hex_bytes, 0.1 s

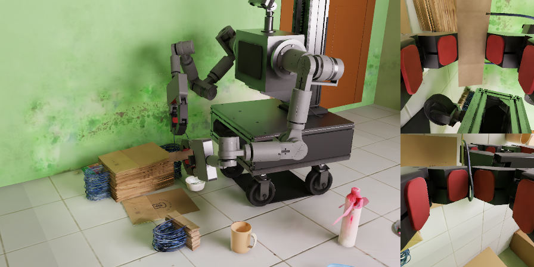R -98 664 1793, 7 81 -59, 38 -57 -73, 2. L -70 755 1759, -39 30 87, -10 -95 29, 18. Camera 994, 0 34 94, 100 0 0

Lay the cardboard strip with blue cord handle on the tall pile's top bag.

800800800800800800FFF800800800800800800EEC
